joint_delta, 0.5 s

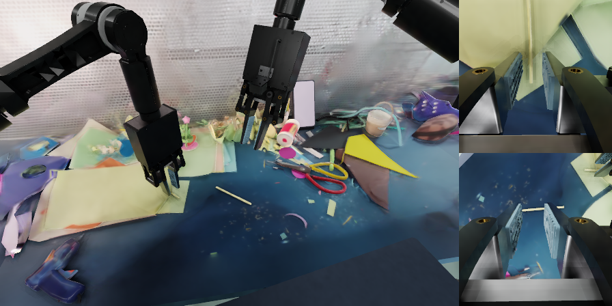R joints 26 69 -51 128 113 -85, 437 -164 180, -23 29 -93, 79 61 -1, 23. L joints -19 105 -34 76 -102 94, 484 26 37, 1 0 -100, 58 -81 0, 20. Torso joints 0. Base. Head -16 42. Camera 104 -15 466, 71 -21 -67, -28 -96 0

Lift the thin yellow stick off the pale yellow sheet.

R500500500500500500501 L499496474495500470502 B500500500 E500500
